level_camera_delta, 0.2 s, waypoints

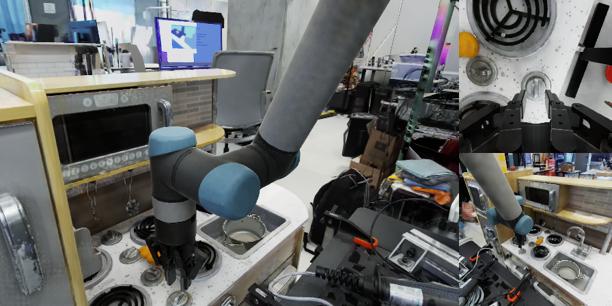R -85 435 430, 0 100 0, 90 -1 -43, 26. Camera 499, 1 36 93, 100 -4 0

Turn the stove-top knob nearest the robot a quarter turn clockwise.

R501526500500498500499
